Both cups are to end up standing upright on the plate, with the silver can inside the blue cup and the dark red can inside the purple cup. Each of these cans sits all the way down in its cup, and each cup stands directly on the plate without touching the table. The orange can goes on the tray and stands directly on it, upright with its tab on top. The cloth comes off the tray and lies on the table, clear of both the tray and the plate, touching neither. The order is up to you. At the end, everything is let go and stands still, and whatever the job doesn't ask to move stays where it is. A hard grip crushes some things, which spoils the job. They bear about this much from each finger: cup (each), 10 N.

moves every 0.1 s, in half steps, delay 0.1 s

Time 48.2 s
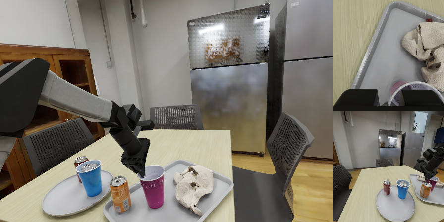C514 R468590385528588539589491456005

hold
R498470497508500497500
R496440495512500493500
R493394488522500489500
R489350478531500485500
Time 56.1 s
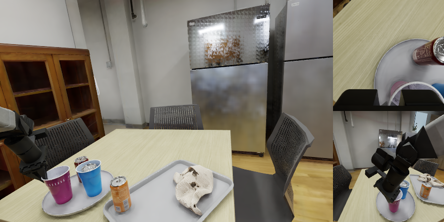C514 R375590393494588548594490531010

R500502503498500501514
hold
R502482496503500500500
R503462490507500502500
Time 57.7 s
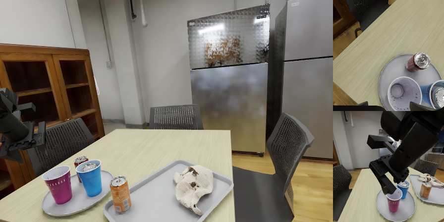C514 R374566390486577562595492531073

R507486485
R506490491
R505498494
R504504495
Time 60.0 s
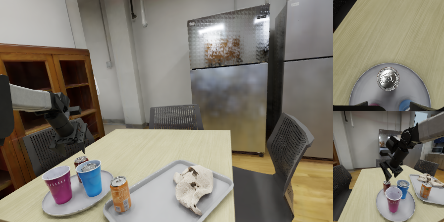C514 R395576414493582556599499513073

R504526512496494501500
R504524509
R506514505
R506500505
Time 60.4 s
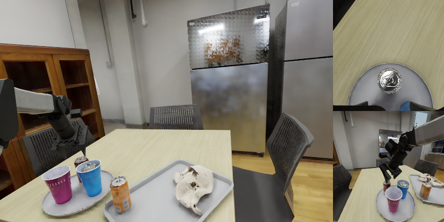C514 R395580415491584554599500516073

R504492505
R501494504
hold
hold
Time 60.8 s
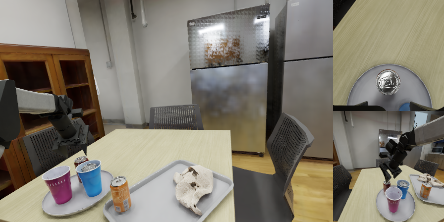C514 R396579416491583555599500516073

hold
R498518511
R495536524
R493554535
R493564538
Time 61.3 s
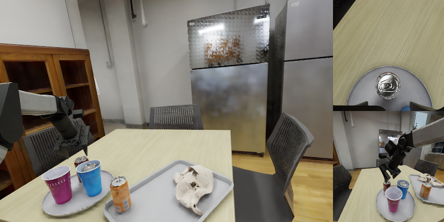C514 R395582418491583555599500516073

R491560539
R489548540
R492522530
R494504519506500501500
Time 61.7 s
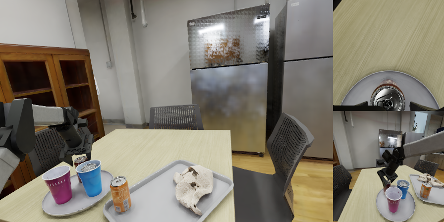C514 R395593423491585552599500516073

R494494509
R494492509506500501500
R496492508
R495492506
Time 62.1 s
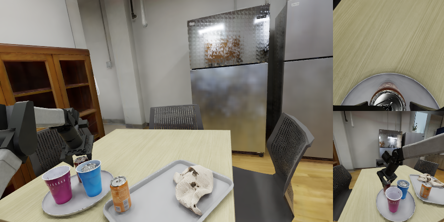C514 R395593424491584553599500516073

R495494504503500500460
R497494502503500500460
R497496502503500500460
R498496501502502499460
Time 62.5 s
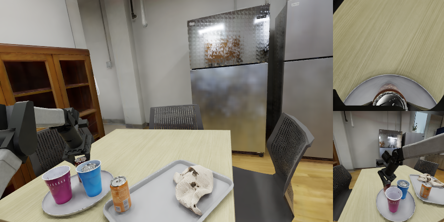C514 R394593425491584554599501516055

R499498498500502500460
R499498496500502500460
R501468494504502499490
R501438492508500501490
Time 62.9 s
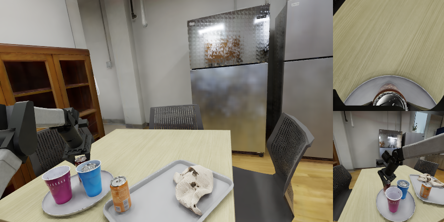C514 R394593425491583555599501516055

R502390489517500503490
R500342490525500504490
R500348503528500504490
R499320508535502504490
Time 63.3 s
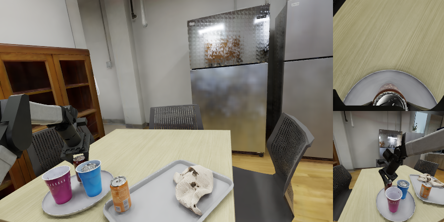C514 R395587422490583555599501516055

R498314501535502504490
R501332494530502503490
R503346490527500503490
R503388490520500503490
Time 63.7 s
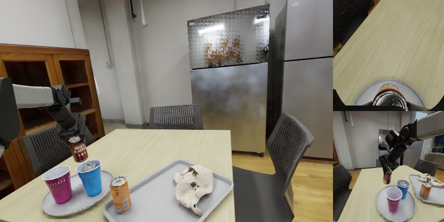C514 R395566423489574566599500516055

R502418496514502502490
R500436497511502502490
R500442497511500502490
R501440502511500502490
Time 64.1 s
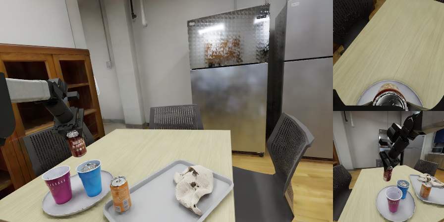C514 R395562422489573568599500516055

R501440502511500502490
R498442501511500502490
R499444506514500502490
R498454504511500502490
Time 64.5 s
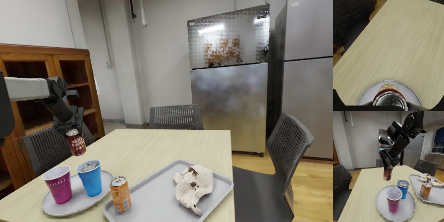C514 R395559422489572569599500516055

R498476504506500501490
R499498506
R501516502
R500520500
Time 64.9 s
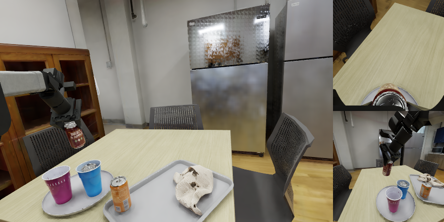C514 R395552423488568573599500516055

R499520498
R500520500
R500520500
R500518500
R500518500
R500518500
R500516500
R500516500
R495516479
R488516457498496501490
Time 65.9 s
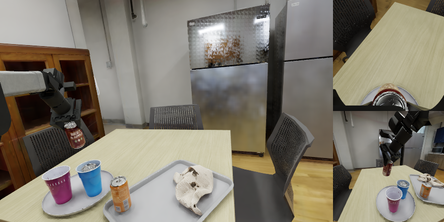C514 R395552423488568572599500516055

R481514427498494501490
R473482408503490500490
R469444414514490502490
R469428416520490503490
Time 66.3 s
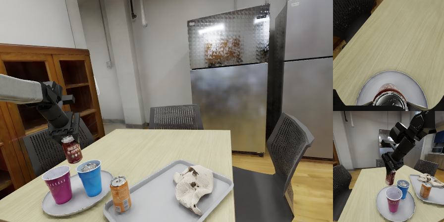C514 R393563412487574566598500519055

R472438414517490503490
R476460413508492501490
R478476422506492501490
R480482428506492501490
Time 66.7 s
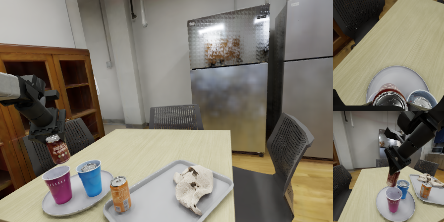C514 R388557399483570569597500524055

R487480452507496502490
R494476472508498501490
R498472487510500503490
R499476488508500501490
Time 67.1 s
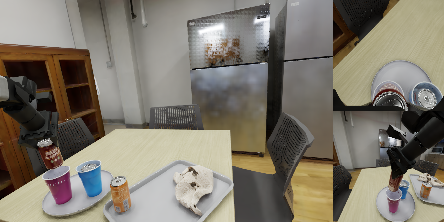C514 R386557393481570569596500526055

R501478487507500502490
R499476488507500502490
R498504494500500500490
R495538504493500498490
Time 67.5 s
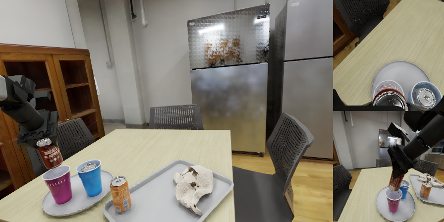C514 R386556393481569570596500526055

R496576508485500496490
R497606512478500494490
R499602508476500495490
R500610507475500493490
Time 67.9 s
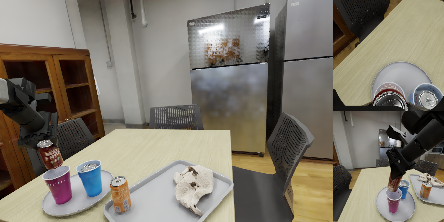C514 R385560394481570569596500527055

R500604510476500495490
R498604511476500495490
R498602514478500494490
R497580517482500496490
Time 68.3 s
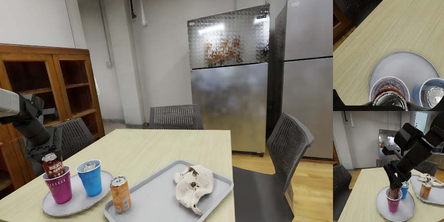C514 R385574394483578560596500527055

R497558520488500497490
R496542522492500499490
R497540520493500498490
R496534515493500498490
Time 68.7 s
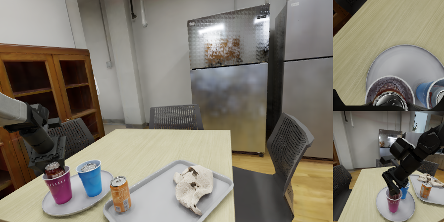C514 R385582395484582556596500527055

R498530511493500498490
R498522511494500499514
R498518511496500498507
R498520511496500498506
